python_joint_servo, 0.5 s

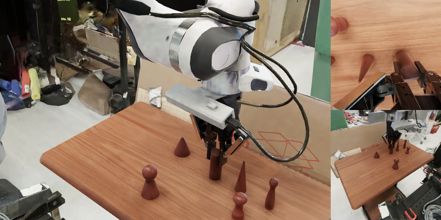R joints -3 38 1 -106 -2 143 0, 636 -25 55, -2 -1 -100, 1 100 -1, 27. Camera 74 -412 580, 62 59 -52, 69 -72 0
arm.servo_j([-0.052, 0.661, 0.011, -1.843, -0.039, 2.495, 0.004])
arm.gripper.move(0.027)

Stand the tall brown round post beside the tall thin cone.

arm.servo_j([-0.064, 0.676, 0.025, -1.832, -0.036, 2.516, -0.018])
arm.gripper.move(0.045)
